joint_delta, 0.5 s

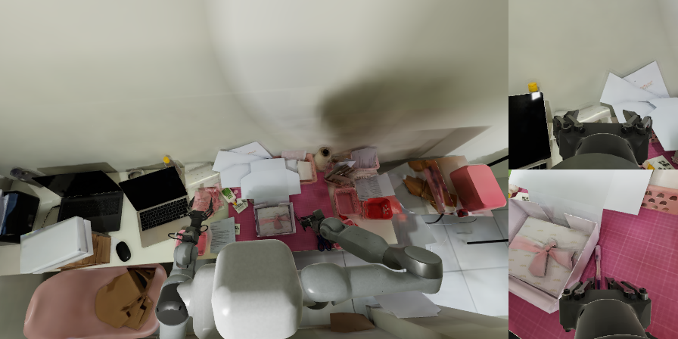R joints 0 0 -83 119 80 -19 9, 301 -301 27, 32 27 -91, 42 -90 -12, 21. L joints 98 -74 -34 -129 -12 16 3, 413 209 212, 95 -17 -25, -17 -98 1, 89. Camera 69 -42 1364, 38 -2 -92, -8 -100 -1

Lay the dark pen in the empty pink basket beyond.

R497519497488506508507501
